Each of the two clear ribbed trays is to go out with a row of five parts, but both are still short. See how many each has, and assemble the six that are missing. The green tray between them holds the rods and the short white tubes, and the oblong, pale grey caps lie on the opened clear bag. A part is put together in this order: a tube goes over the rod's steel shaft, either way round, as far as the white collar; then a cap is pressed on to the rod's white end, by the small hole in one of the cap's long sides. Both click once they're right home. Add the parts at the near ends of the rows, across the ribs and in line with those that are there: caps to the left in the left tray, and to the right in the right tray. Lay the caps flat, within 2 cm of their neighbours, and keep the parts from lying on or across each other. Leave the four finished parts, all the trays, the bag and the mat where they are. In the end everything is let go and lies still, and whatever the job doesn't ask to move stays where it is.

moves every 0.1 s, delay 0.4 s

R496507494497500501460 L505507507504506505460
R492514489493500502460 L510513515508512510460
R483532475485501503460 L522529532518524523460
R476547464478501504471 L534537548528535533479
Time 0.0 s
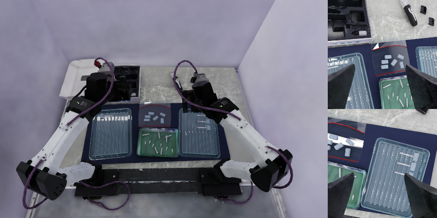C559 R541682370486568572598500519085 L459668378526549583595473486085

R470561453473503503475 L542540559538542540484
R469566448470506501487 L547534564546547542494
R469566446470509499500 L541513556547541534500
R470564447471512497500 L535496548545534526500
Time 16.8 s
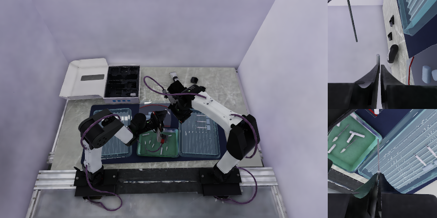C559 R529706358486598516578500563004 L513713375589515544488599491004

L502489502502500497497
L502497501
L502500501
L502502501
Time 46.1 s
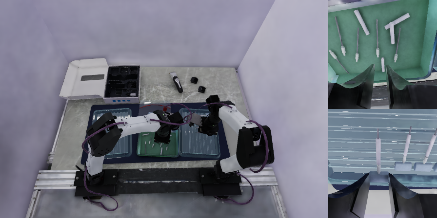C559 R568729353480598499504502600031 L506730339503598520598501480019

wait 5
R503506501 L499505502
R505512501500501500490 L496511505500499499500
R505516502 L495514505
R505515503 L493518504
R503511506 L492519500
R502509506 L493519498
R501508506 L493519498
R501509505 L493519498
R501507504 L493517498
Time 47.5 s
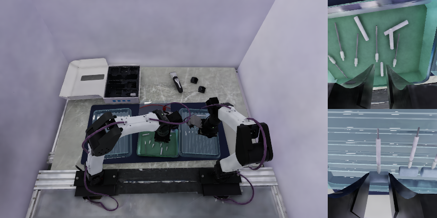C559 R569734351481598497506504600031 L506732341505598521598499482019

R501506504 L493516497
R501503504 L493513498
R501501505 L494511498
R501501504 L493510498
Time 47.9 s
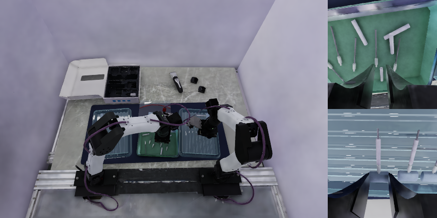C559 R569737352481598497506504600031 L506735341505598521598499482019

R501501504 L493509498
R501501504 L493508498
R501501504 L493508498
R501501504 L493508498
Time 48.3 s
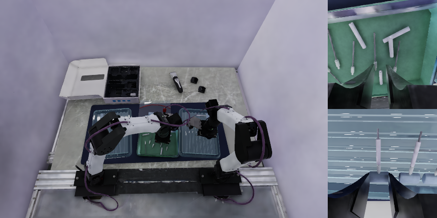C559 R569737352481598497506504600031 L507736341505598521598499482019

R501501504 L493508498
R501501503 L493507498
R500501503 L494505497
L497503498
L498501499
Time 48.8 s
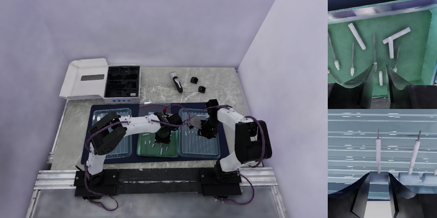C559 R570737352481598498506503600031 L506737341505598521598499482019

L498501499
hold
L498501499
hold
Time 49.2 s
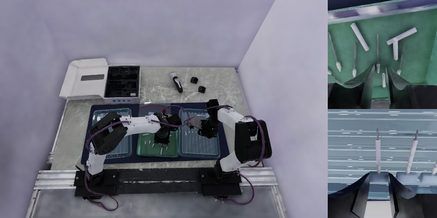C559 R570738353481598499505502600031 L505738341504598520598500481019

hold
L498501499
R499499499500501501514 L499501499500500500480
R499499499500501501508 L498501499500500500480
R499499499500501501508 L496501499500500502489
L495501499
L495501499
L495501499
L495501499
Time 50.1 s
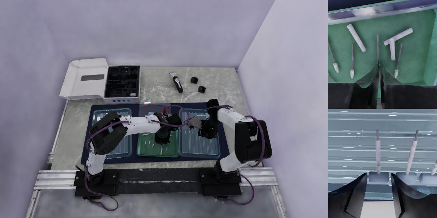C559 R570738353480598499505502600039 L506738341506598520598498481004

R500496499 L495501499
R500493500 L495500499
R500485500 L495495499
R500476501 L495490499
R492468498501495500500 L491477501
R483462498501489500500 L490463505
R463463490501476500500 L477451516
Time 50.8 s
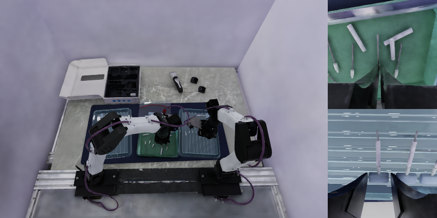C559 R570738353480598499505502600039 L506738341506598520598498481004

R446466481500465499500 L471440528502499498497
R434469474499457499500 L458439540503499496497
R430469473499453499500 L449445545502500496497
R430477474500452499500 L445456544
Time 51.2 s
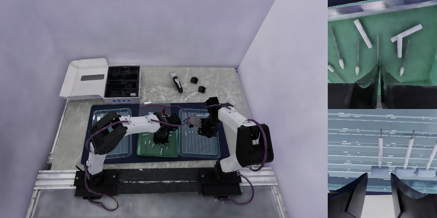C559 R565730352480598499497501600039 L502736340500599516598503481004

R430486475500452499500 L445465542501503498497
R431503473499451498500 L459472532501505498497
R430513475499451498500 L472474525502505497497
R430517478500452500500 L490476515503506497497
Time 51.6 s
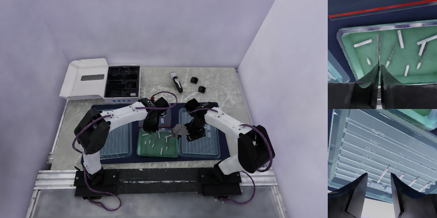C559 R542722344483598490450499587039 L486723354501598518599501487004

R429518482500453502500 L501478508504505496497
R440512489501462504500 L506479505504504496497
R451507494501470505500 L507480504504502496497
R470500499502481504500 L507480504504502496497
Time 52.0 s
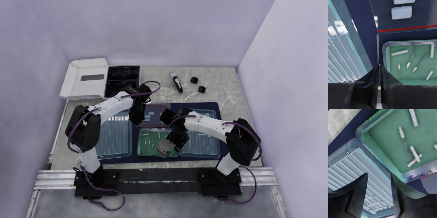C559 R521726334494598480414505551039 L472721363500599516599502487004

R482496503502489504500 L507480504504501496497
R490495504502494503500 L506482504504501497497
R492495504501497502500 L504487502503500498497
R493495504501497502500 L502495500
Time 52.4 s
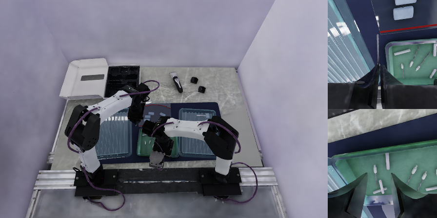C559 R507731329500598478402504520039 L472720363500599516599502485004

R493495504 L501501498
R494496503 L501503499
R497498502 L501503500
L501503500
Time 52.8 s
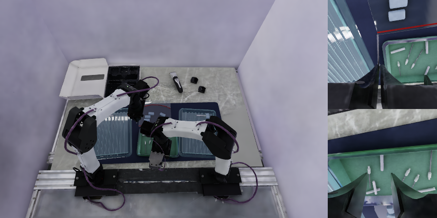C559 R506731329499598478401503516039 L473715365504598520599499484004

R502501500 L500502501
R503500499 L501502501
R502500499 L500502501
R502500499 L500502501
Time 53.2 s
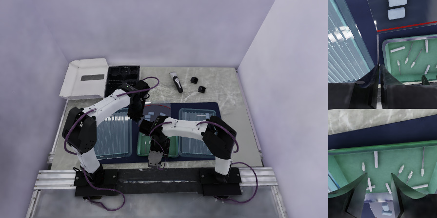C559 R504730330497598479401500514039 L473715364504598520599500484004

R502500500 L500502501
L500502501
L500502500
L500502501
hold
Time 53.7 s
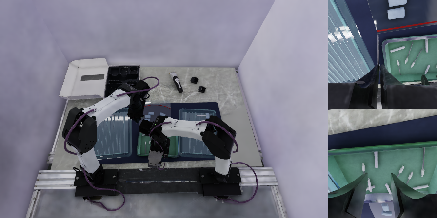C559 R504730330498598479401501514039 L473715364504598520599500484004

hold
hold
hold
hold
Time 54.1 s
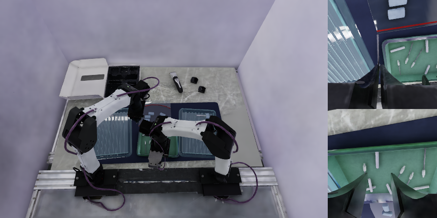C559 R504730330498598479401502514039 L473715364503598519599500484004

R502507498501501500481
R505515496500501500481
R505521496500501500486
R506526497
R503524498
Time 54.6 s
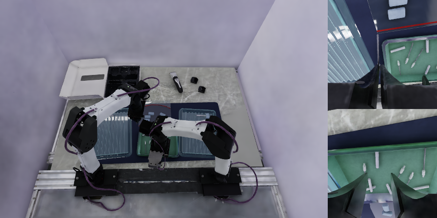C559 R504730330498598479401501514034 L473715364503598519599500484004

R501521499
R501515499
R502511498
R503509498
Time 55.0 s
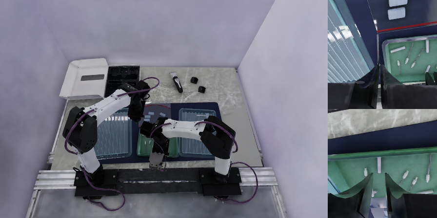C559 R505735329499598478401502514020 L473715364503598519599500484004

R504508497
R505508497
R506508497
R505507497
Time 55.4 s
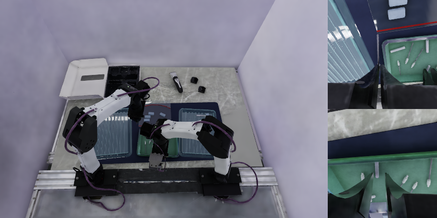C559 R504737330498598479401501514020 L473715364503598519599500484004

R502503499
hold
hold
R500501499501500500480
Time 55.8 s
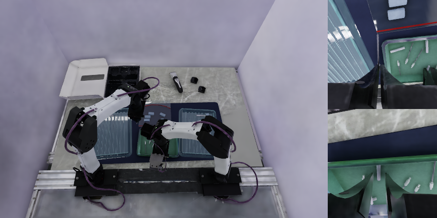C559 R506738329499598479401502514020 L473715364503598519599500484004

R500501500501500500480
R503501499500500499488
R505501498
R505501498
